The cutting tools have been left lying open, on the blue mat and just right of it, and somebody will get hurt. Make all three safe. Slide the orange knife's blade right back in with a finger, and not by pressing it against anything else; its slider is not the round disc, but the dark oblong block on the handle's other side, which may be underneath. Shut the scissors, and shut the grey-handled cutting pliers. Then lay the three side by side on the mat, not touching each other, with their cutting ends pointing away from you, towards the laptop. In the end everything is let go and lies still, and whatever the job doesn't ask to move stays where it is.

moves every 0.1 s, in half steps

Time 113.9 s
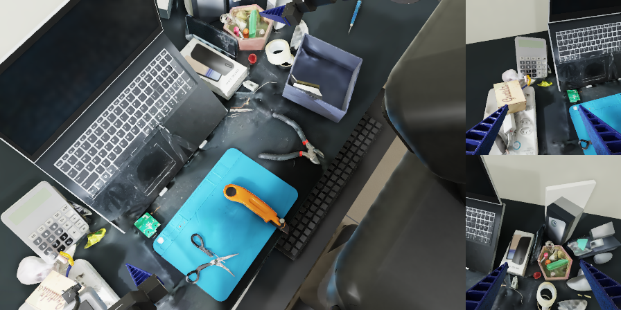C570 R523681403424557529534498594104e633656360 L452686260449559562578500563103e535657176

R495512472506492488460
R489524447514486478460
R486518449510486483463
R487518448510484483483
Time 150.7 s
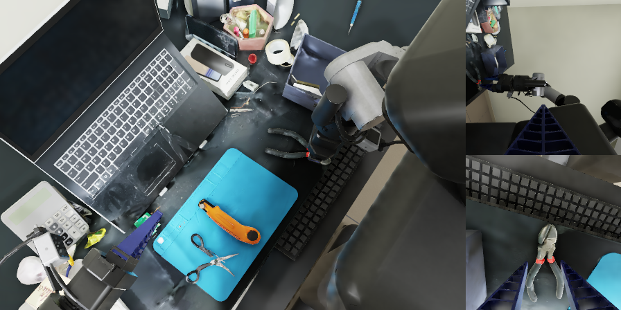C570 R552734337499600501471500404049e616661363 L481651284555500584503400498000e494652192

R502514496
R500516497
R500516497
R502514499
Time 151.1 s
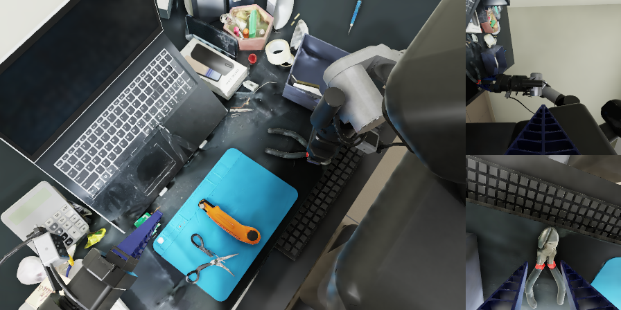C570 R552736337499600501471500404049e616662362 L481651284555500584503400498000e494652192

R500510497
R500508497
R500506497
R502506496
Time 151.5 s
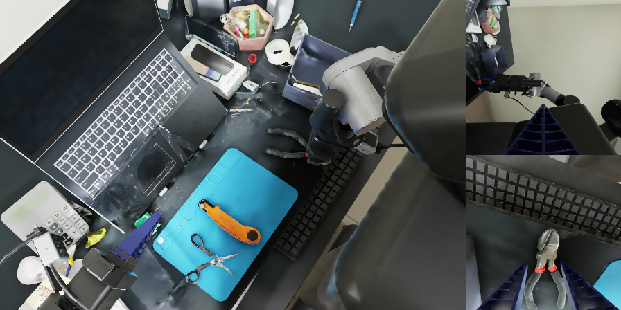C570 R552738337499600501471500404049e617662362 L481651284555500584503400498000e494652192

R500506497
R500508497
R502508499
R502506496
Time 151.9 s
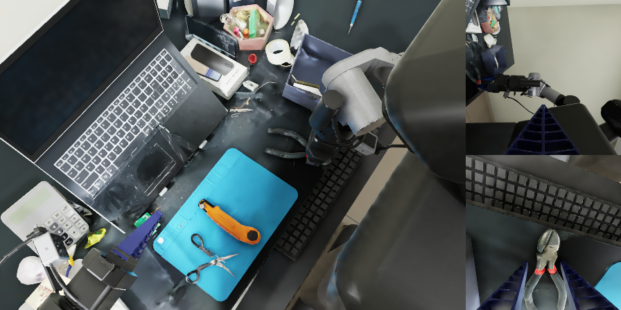C570 R552739337499600501471500404049e617662362 L481651284555500584503400498000e494652192

R500500500
hold
R500498500
hold
hold
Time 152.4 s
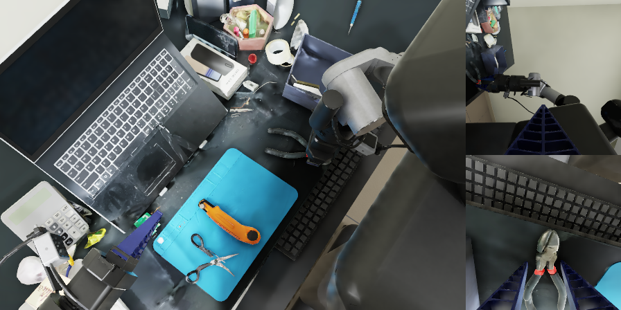C570 R552739337500600500471500404049e617662362 L481651284555500584503400498000e494652192

hold
hold
R500500500500500500460
R500498500500500500460
R500498500500500500465
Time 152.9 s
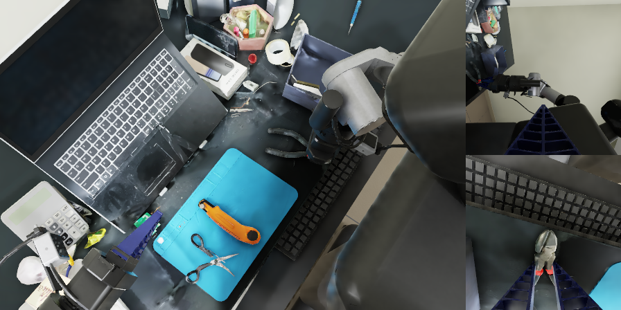C570 R553739337500600500471500404026e617662362 L481651284555500584503400498000e494652192

R500500500501500502475
R498500501501500502475
R500500500500500500475
hold
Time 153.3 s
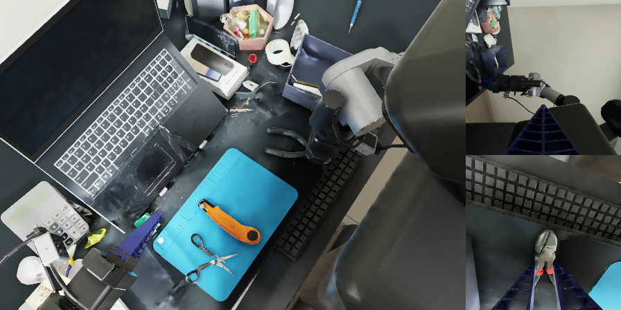C570 R552738337499600500471500404026e616662362 L481651284555500584503400498000e494652192

hold
hold
R482456503
R463412504
R459432505
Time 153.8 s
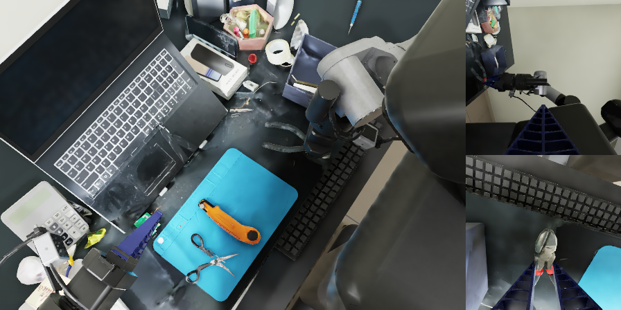C570 R549729338500600501471501404026e612662364 L481651284555500584503400498000e494652192

R481478501
hold
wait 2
R499500498500452500490
R499500498500404500490
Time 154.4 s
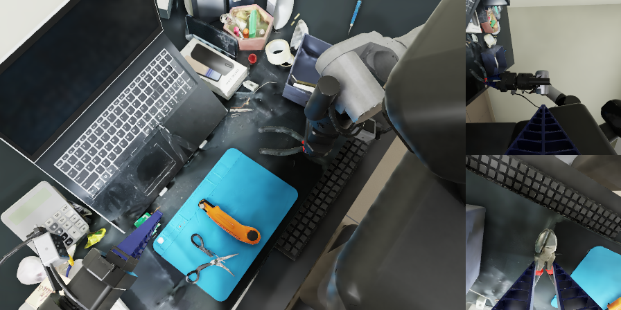C570 R548728337499600500496500400026e610659367 L481651284555500584503400498000e494652192

R497498507503392500490
R499498506503390500490
R498498504502390499490
R498500504502392499490
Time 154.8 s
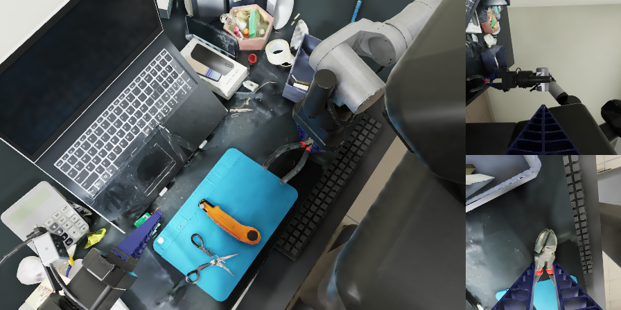C570 R548728337499600500571500430026e606650375 L481651284555500584503400498000e494652192

R496500505501392502490
R499500506500392500490e478480513
R499500506502392499490e474488509
R497500502502392499490
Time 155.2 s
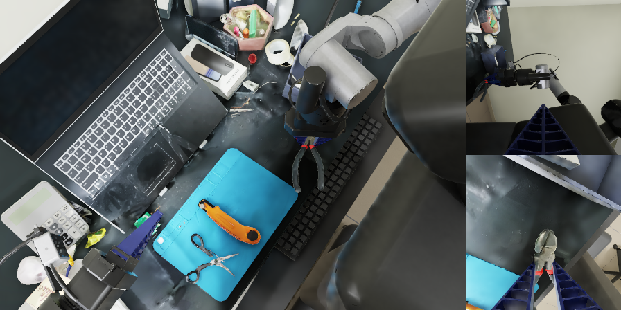C570 R548728338500600500600500505026e600646378 L481651284555500584503400498000e494652192

R471498486500424500490
R443498475501458502490
R453498479501478502490
R454500481500476500490
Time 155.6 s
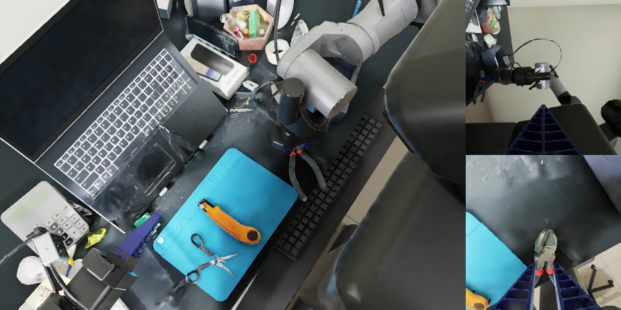C570 R539728334499600500593501537026e588646376 L481651284555500584503400498000e494652192

R443502475500468497490
R451498479500478500490
R454498481500478500490
R445500475502468499490
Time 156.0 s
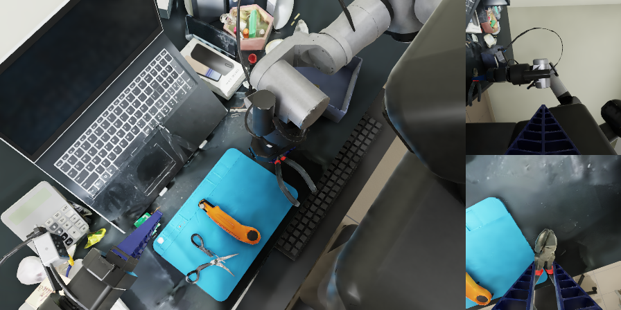C570 R529728329500600500584500555026e577647372 L481651284555500584503400498000e494652192

R452498478501476502490
R456500482500478500490
R445502475499470498490
R451498479501478502490
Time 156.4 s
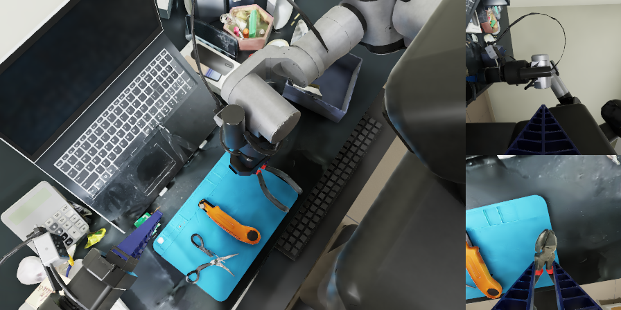C570 R519728324500600499572501570026e566647366 L481651284555500584503400498000e494652192

R456502482503478500490
R454506481502472499490
R457502481500478500490
R478516493500490500490
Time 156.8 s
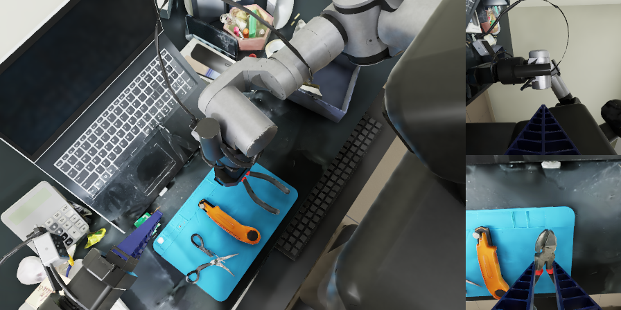C570 R511729320500600500560500580026e558646360 L481651284555500584503400498000e494652192

R489526495
R494528499
R496524498
R496520498500498500490
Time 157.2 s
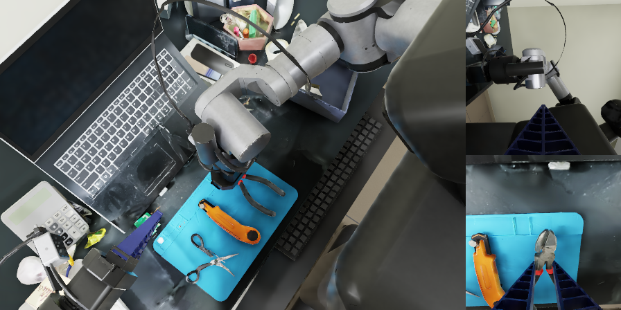C570 R509734320500600500559500581026e557648358 L481651284555500584503400498000e494652192

R498516497
R499514498
R499514498
R498514497
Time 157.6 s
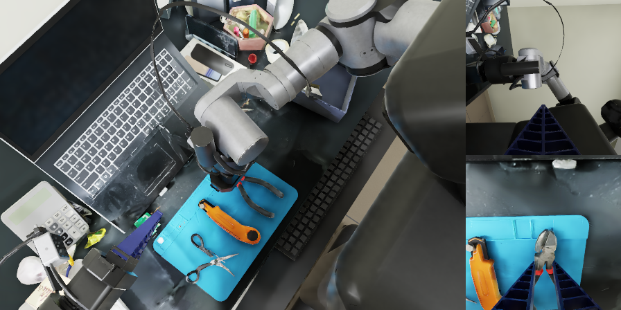C570 R509736320500600500559500581026e557649356 L481651284555500584503400498000e494652192

R498512497500498500490
R499506498
hold
hold
hold
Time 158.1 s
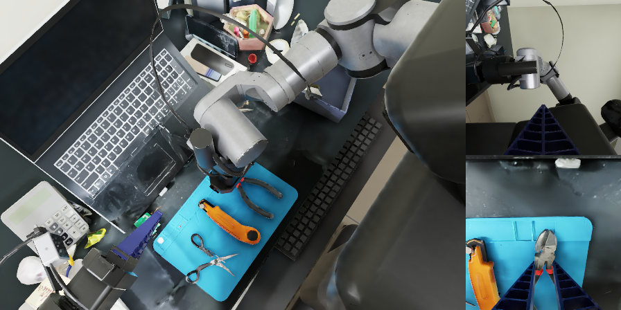C570 R508737319500600500558500581026e557649356 L481651284555500584503400498000e494652191

R502502499500500500517 L512522516490498510540
R502500499500500500517 L525546531481498521540
R500500500500500500514 L527540525484502519540
R501470502 L523534518486504515540
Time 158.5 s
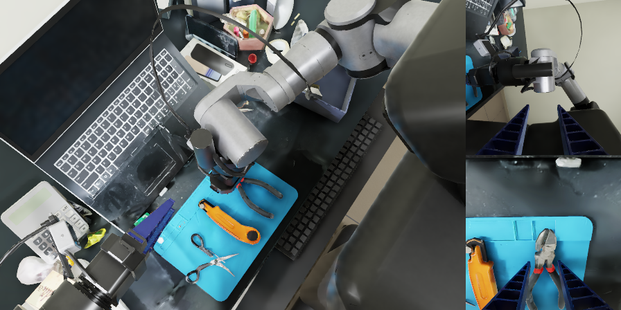C570 R509737319500600500558500581041e557649356 L484659289553515583514401509050e494650190

R502440503 L519540520483502517540
R496424505 L521542522482502520538
R495454503 L514522512489502513522
R509466523 L513522511489502513508
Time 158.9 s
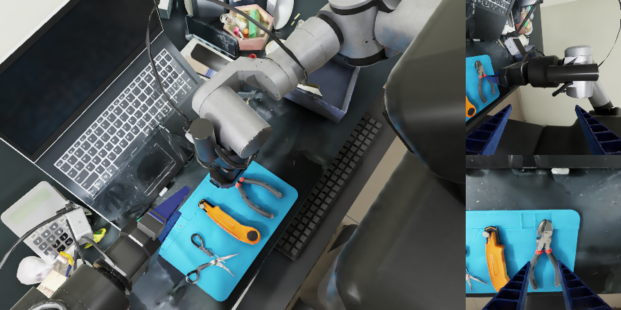C570 R510726320500600500558500582041e557644360 L487666292551530581525405519094e493648189

R526460543 L512534514484502516500
R528452549 L518540514484504519500
R528454546 L516540513484504519500
R530456550 L514540510481506518500
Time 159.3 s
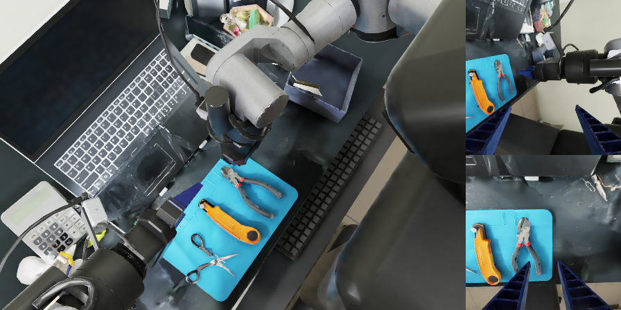C570 R515717330500600500558500581041e563640369 L490675294547546575537412531095e490646189

R532458551 L513538508481506518500
R520474532 L509522506491504511500
R520472532 L508524504491504511500
R529464541e532460534 L504536502484504516500
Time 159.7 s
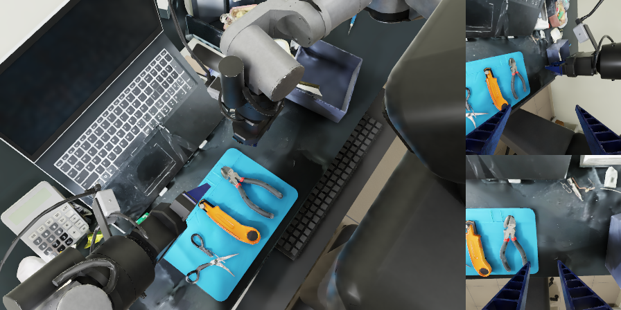C570 R521711337500600500558500581041e570635375 L491682295544559568547420538095e488644191

R531458554e539452538 L508538501483504517500
R517472534 L507522503491504511500
R518472532 L507522500489504513500
R526462543 L502534496484504516500
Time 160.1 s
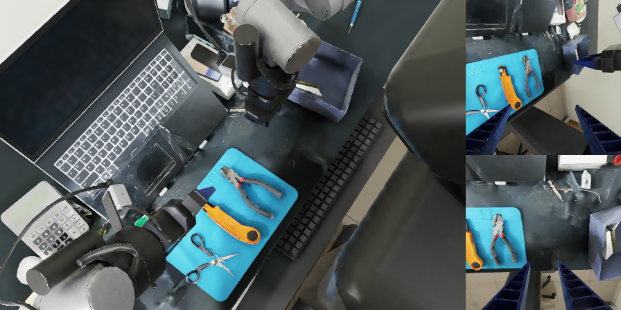C570 R526704345500600500558500582041e577629380 L492689295538570561556430545095e485642193

R529456555 L505538497483506517500e486502522
R520472532 L504524499488504511500
R520474532 L507522500490506510500
R530464542e540456518 L500534493483506514500
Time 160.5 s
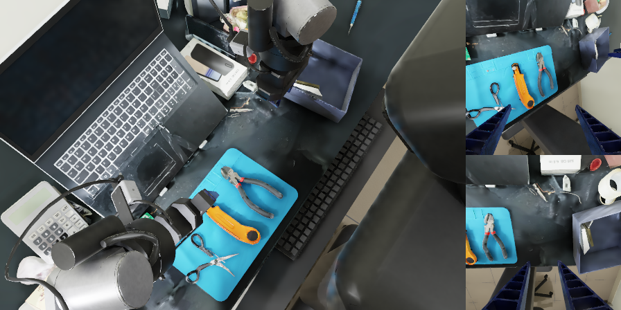C570 R531698353500600499558500582041e584623384 L492696293533579551564441550095e483642196

R532458556e547448518 L503540493482506516500
R517472534 L503522498490504510500
R518472532 L504524495490506510500
R526462540 L497534490483506514500
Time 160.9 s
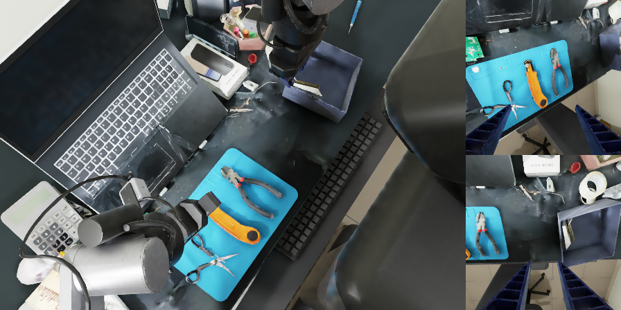C570 R537691361500600500558500582041e592616387 L491702291526587542570453554095e481642200

R531456554 L502540489482508516500
R519472533 L502522496490506510500
R520474535 L503522493489504508500
R529464544 L496534488482506513500
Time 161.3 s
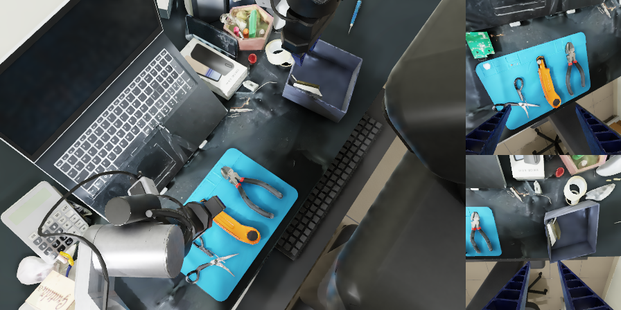C570 R542684369500600500557500582041e599610387 L491709289520593531576466555095e480644205

R534456554 L498540487479508515500
R520474532 L497524492487504509500
R508490514 L495534486484506512500
L491548480476508517500
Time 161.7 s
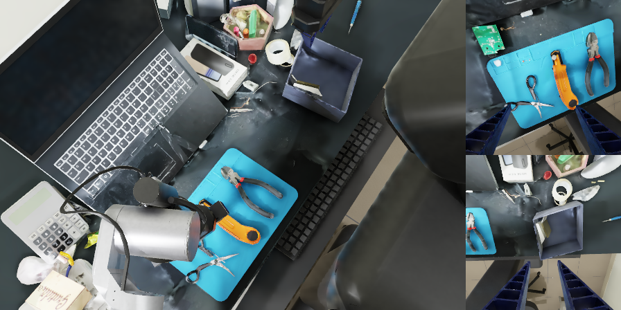C570 R545680375500600500558500582041e604606387 L489717286511598517581481556095e479646211

L500536486482506513500
Re499486498 L496528488485506510500
Re499484498 L492530486485506510500
L496530488487504509500
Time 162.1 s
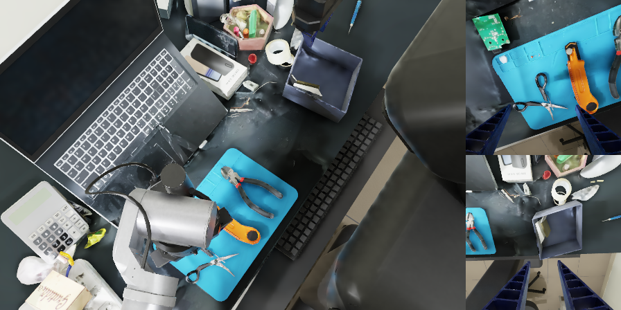C570 R545680375500600500558500581041e605605387 L489723283503600505584494553095e479648217

L496524491489504508500
L498518494489504505500
L498508497495544503500
L498502501498586501500e480472514
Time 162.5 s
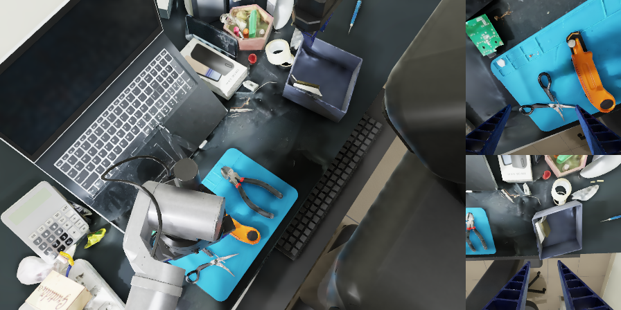C570 R545680375500600500558500581041e605605387 L488727281501600500595500532095e478648221

L498498501500598500500e479468512
L497498502501600502500
L500498500501600502500
L501498502500600500500
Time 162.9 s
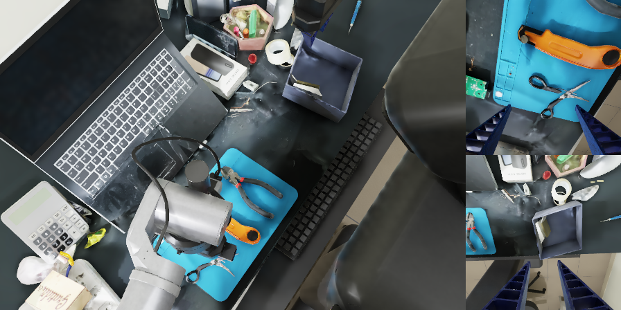C570 R545680375500600500558500581041e605604387 L488727281500600500591500458095e475643222

L498498501500598500500
L498498501501598502500
L500498500501598502500e495488496
L501498502500600500500e494486499
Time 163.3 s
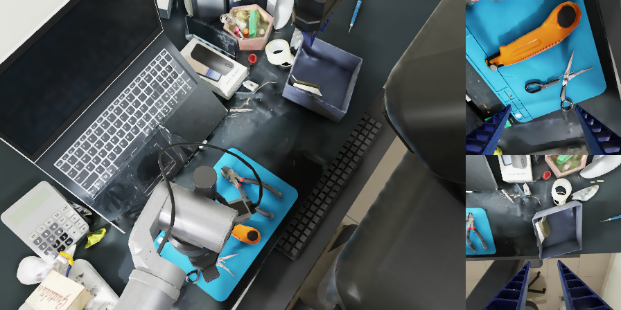C570 R545680375500600500558500581041e605604387 L488726281500600500546500411095e473639222

Re497488500 L501506502500554500500
Re497488500 L498510501501512502500
L498512501
L500512500e495490511
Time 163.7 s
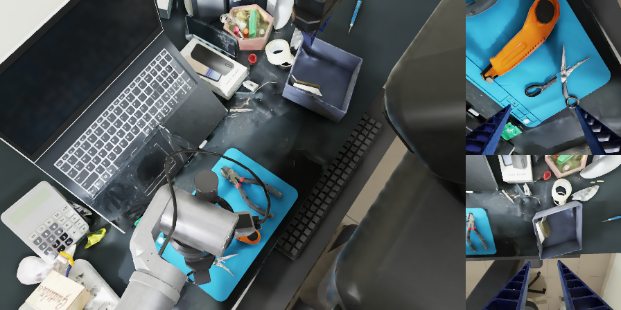C570 R545680375500600500558500581041e605603387 L488728281500600500523500403095e473638222

L500512500e494488512
L496510501
L497508500
hold
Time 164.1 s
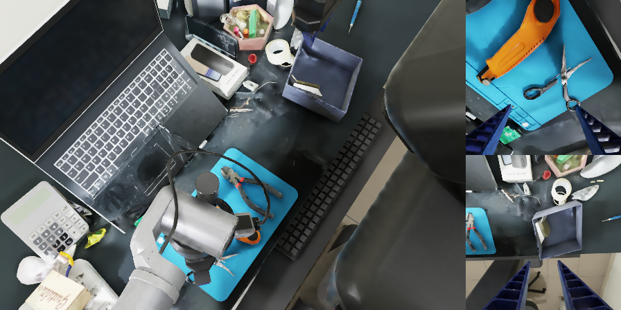C570 R545680375500600500558500581041e605603387 L488730281499600500523500403095e472637223

Le497494507
Le497494507
hold
hold
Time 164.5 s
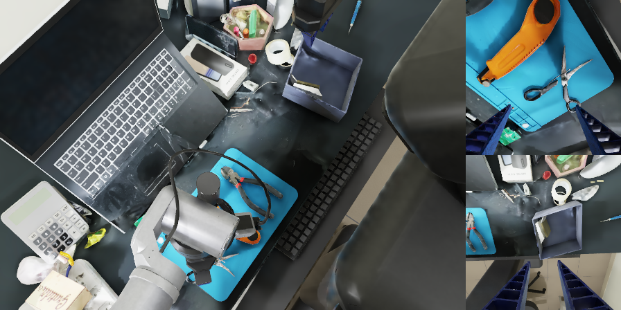C570 R545680375500600500558500581041e605603387 L488730281500600500523500403095e472637223

hold
L499502498
L499506496
L499508491
L500506490
L501508494e494486509
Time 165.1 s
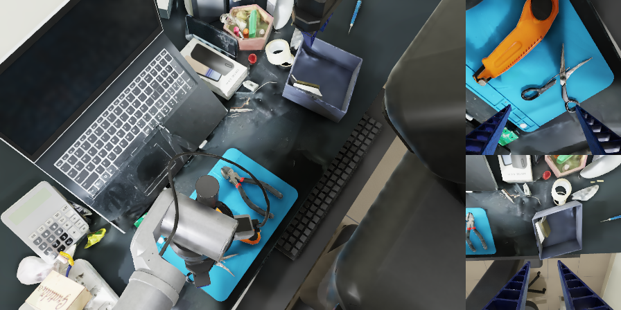C570 R545680375500600500558500581041e605603387 L488731280500600500523501403095e472636223

L502510499e494486512
L499510498
L499510498
L502512499
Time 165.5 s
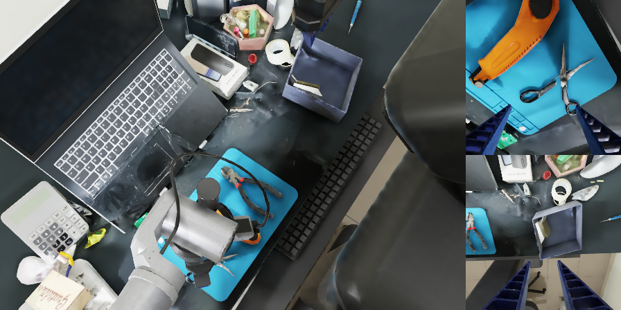C570 R545680375500600500558500581041e605603387 L487733280499600500523501403095e471635224

L502514499
L503514498e496494512
L503512500e496490515
L500510500
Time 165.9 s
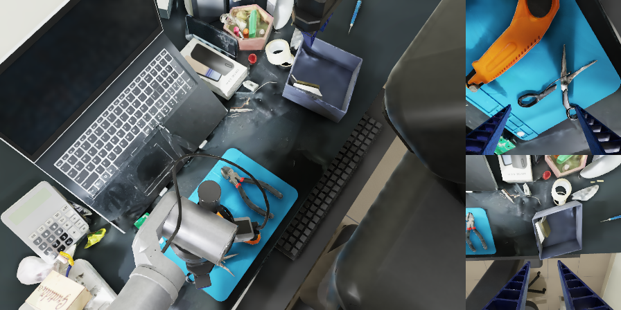C570 R545680375500600500558500581041e605603387 L488735280499600500523500403095e471635226

L502510499
L502510499
L504510499
L503508500
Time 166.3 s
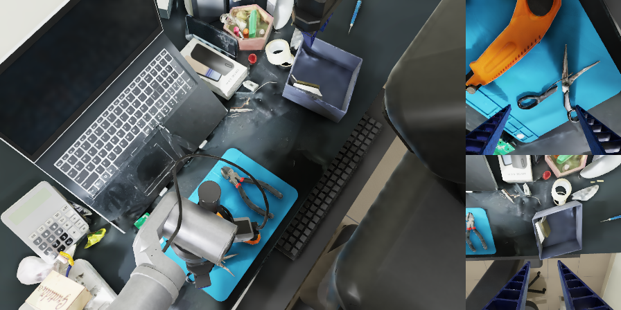C570 R545680375500600500558500581041e605603387 L488737280499600500523500403095e471635226

L500500500
hold
hold
L500498500
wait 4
L500496500
L500492500
